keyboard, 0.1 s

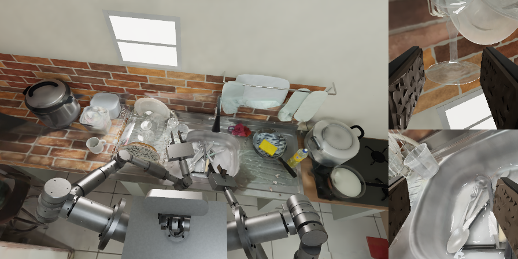R 147 1191 466, -29 35 89, 84 53 7, 56. L -83 1134 649, -27 -3 96, -94 -20 -27, 36. Camera 1328, 2 86 51, 100 -3 0

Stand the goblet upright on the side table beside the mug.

L> a1 w2 x1
